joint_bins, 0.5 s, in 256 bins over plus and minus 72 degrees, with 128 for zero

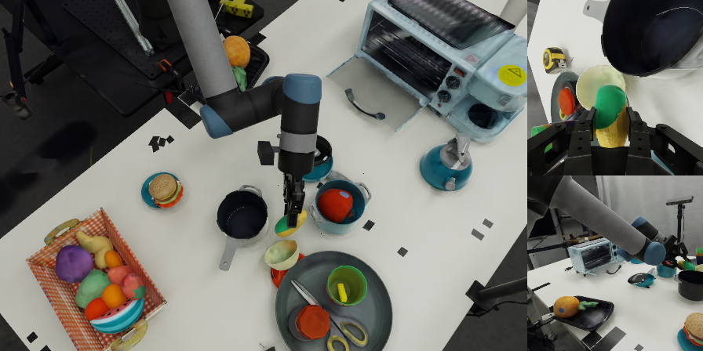R joints -203 -51 93 -171 -110 104, 739 -254 100, 41 -55 -73, -57 48 -67, 31. Camera 928 -550 971, -31 34 -89, 74 67 0

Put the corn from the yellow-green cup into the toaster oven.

126 117 113 182 161 183 0
